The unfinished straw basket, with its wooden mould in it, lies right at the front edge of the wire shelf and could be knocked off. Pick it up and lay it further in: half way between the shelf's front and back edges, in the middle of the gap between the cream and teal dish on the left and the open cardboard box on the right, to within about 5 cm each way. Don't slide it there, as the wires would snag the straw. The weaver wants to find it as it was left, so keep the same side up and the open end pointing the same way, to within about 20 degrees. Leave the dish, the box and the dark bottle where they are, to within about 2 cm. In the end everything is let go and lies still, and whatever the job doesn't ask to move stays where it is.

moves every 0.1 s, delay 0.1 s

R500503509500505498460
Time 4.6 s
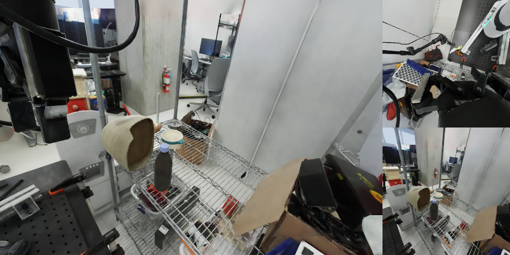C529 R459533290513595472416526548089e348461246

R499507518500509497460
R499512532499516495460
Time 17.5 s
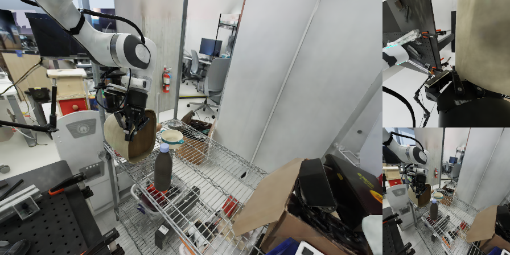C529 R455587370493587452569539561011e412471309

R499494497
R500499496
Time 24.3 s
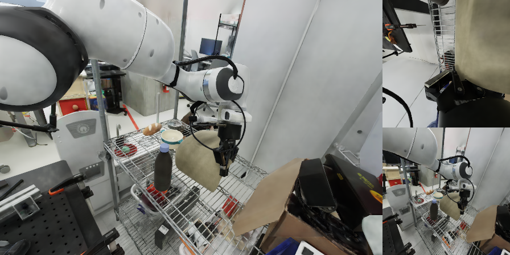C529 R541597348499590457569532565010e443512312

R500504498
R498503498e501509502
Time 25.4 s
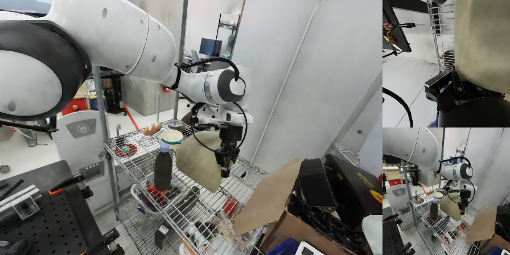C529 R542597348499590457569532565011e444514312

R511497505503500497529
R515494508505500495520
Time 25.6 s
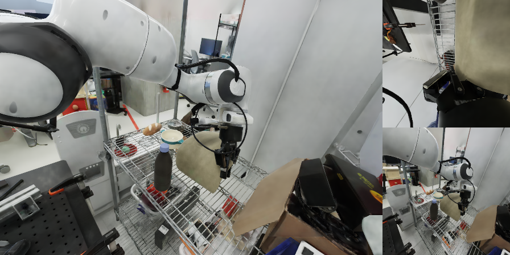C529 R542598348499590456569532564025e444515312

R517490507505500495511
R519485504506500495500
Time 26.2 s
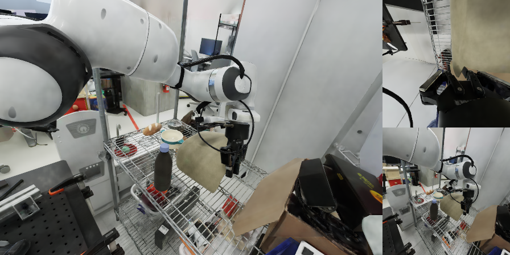C529 R548594347503591459572526565041e445515311

R508452511505498496500
R502446511504498498500
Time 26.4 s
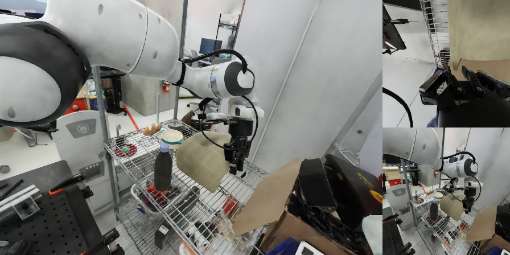C529 R550590348505592461572523565041e445515311

R493439513503498499500
R487435516503499500500
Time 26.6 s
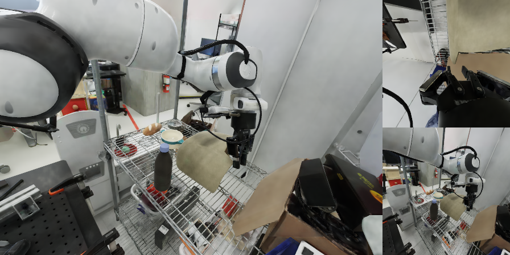C529 R551583349507592462572522565041e445513311

R479433520
R474433521
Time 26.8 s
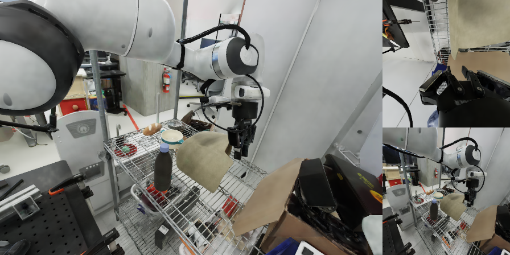C529 R549575350507592462573521565041e444511311

R479451517
R486468511
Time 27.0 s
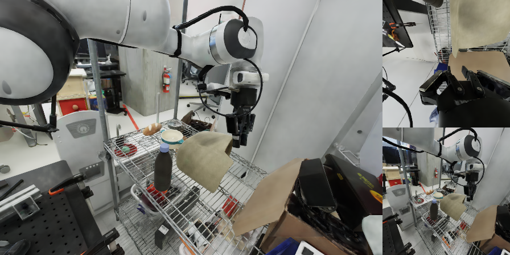C529 R546566353507592462573521565041e442509312

R492484506
R496492503
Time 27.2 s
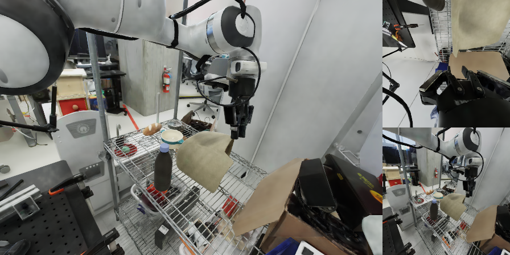C529 R544562354508592462572521566041e441507313

R496494503
R497494504
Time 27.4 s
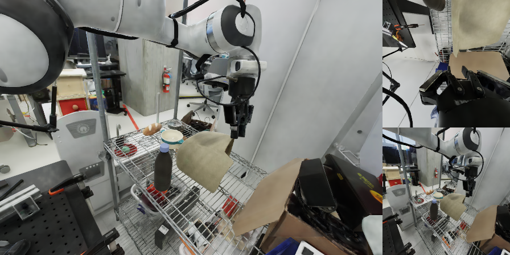C529 R544562354508592462572521566041e441506313

R497494503
R498494502
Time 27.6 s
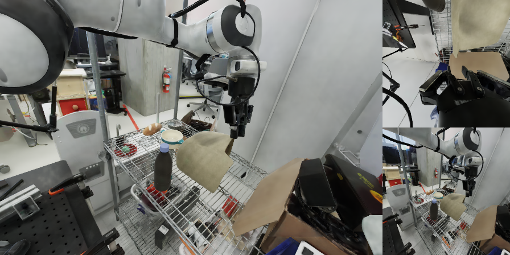C529 R544562355507593463572521566041e441506313

R499494501
R499497499
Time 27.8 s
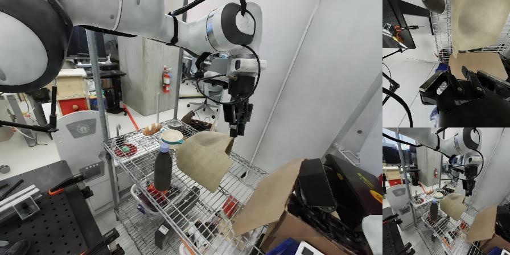C529 R544561355507593464572520566041e441506312

hold
hold
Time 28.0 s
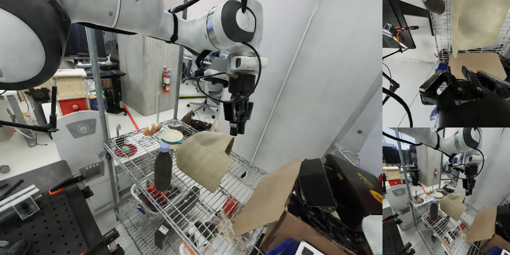C529 R543560355507593465572520567041e441505312

R501502500
R502501501
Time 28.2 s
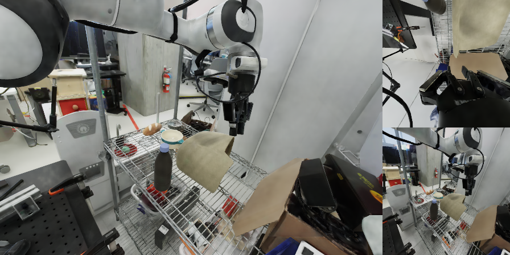C529 R543560355506593464572521566041e440504312

R502501501
R502500501
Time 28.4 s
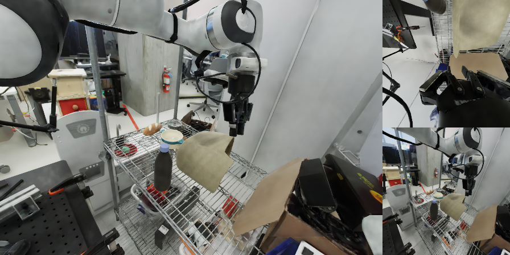C529 R543560355506593464572521567041e440504312

hold
hold
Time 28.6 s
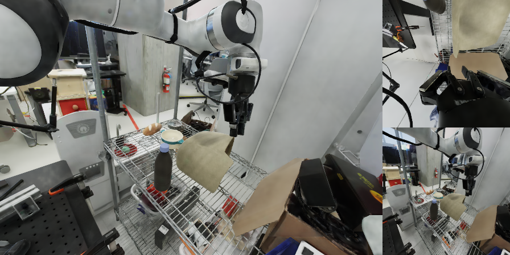C529 R543561355507593464572520567041e440504312

hold
hold
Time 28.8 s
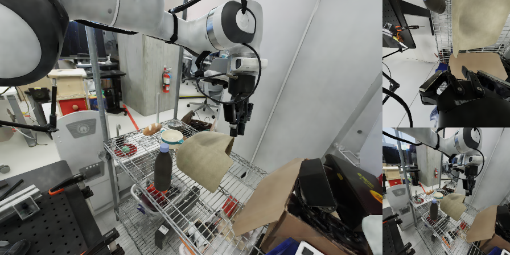C529 R543560355507593464572520567041e440504312

hold
hold
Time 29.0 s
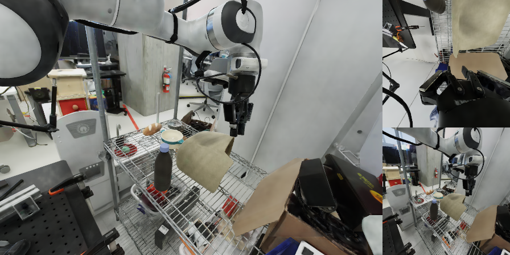C529 R543560355507593464572520567041e440504312

hold
hold
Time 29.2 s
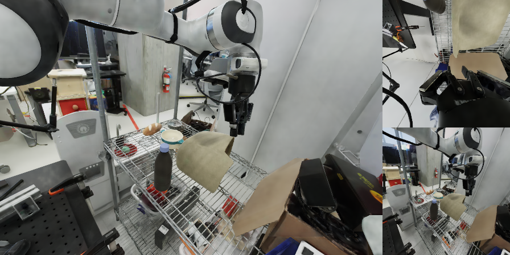C529 R543560355507593464572520567041e440504312

hold
hold
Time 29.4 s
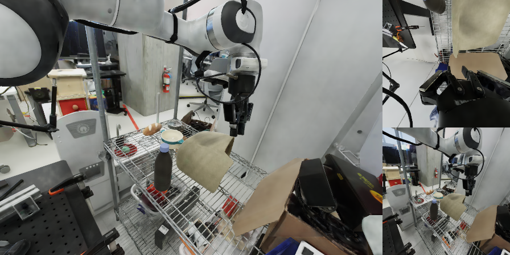C529 R543560355507593464572520567041e440504312

hold
hold
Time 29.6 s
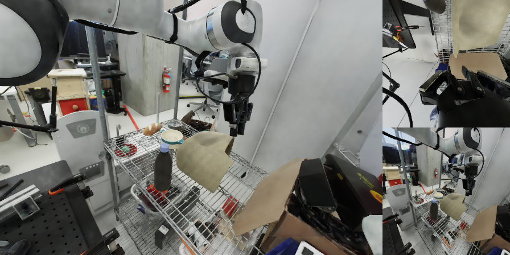C529 R543560355507593464572520567041e440504312

hold
hold
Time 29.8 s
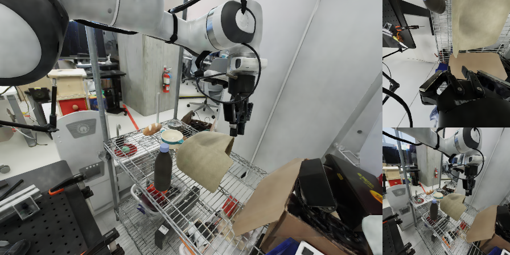C529 R543560355507593464572520567041e440504312

done
